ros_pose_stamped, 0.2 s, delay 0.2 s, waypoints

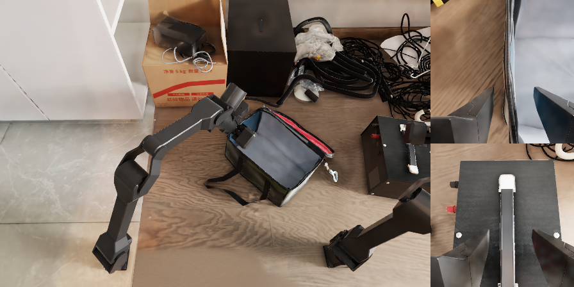R 300 -600 213, 52 -9 -85, -19 -98 -1, 40. L 397 -41 132, 36 -39 -85, -73 -68 0, 36. Camera -127 41 881, 53 -1 -85, -1 -100 0
right_pose: {position: {x: 0.3002, y: -0.6000, z: 0.2125}, orientation: {x: 0.956, y: -0.096, z: 0.276, w: 0.020}}
right_gripper: {position: 0.0401}
left_pose: {position: {x: 0.3968, y: -0.0406, z: 0.1315}, orientation: {x: 0.880, y: -0.386, z: 0.253, w: 0.108}}
left_gripper: {position: 0.0362}

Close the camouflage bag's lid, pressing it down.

right_pose: {position: {x: 0.2997, y: -0.5994, z: 0.2149}, orientation: {x: 0.957, y: -0.095, z: 0.274, w: 0.019}}
right_gripper: {position: 0.0404}
left_pose: {position: {x: 0.3967, y: -0.0395, z: 0.1297}, orientation: {x: 0.884, y: -0.385, z: 0.245, w: 0.104}}
left_gripper: {position: 0.0180}
